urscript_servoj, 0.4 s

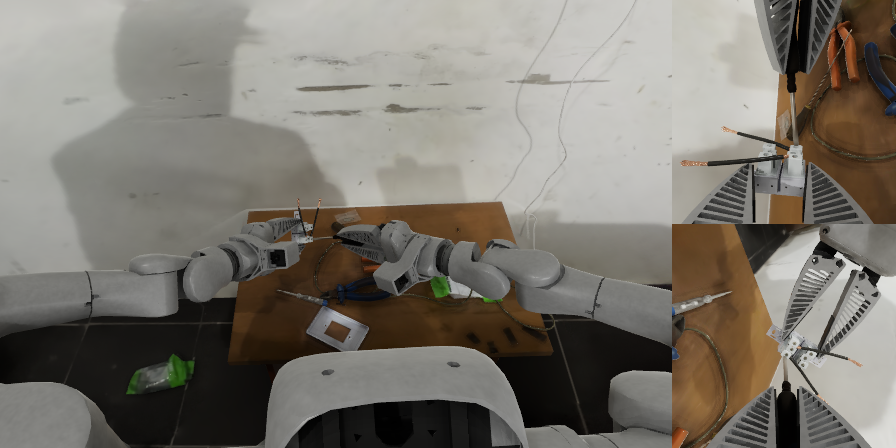R joints -7 -66 -75 -114 -30 -1 5, 578 -9 160, 60 69 -40, 26 31 92, 18. L joints -35 67 121 -122 -15 24 8, 608 98 145, 70 -45 -55, -62 -3 -78, 47. Camera -58 24 917, 67 -1 -75, -5 -100 -3
servoj([-0.1253, -1.1533, -1.3138, -1.9896, -0.5163, -0.0128, 0.0912]) # right
rq_move(216) # right
servoj([-0.6120, 1.1741, 2.1134, -2.1355, -0.2657, 0.4136, 0.1457]) # left
rq_move(156) # left

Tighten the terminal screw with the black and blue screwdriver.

servoj([-0.1210, -1.1482, -1.3154, -1.9880, -0.5169, -0.0099, 0.0946]) # right
rq_move(255) # right
servoj([-0.6112, 1.1779, 2.1143, -2.1366, -0.2633, 0.4076, 0.1459]) # left
rq_move(246) # left
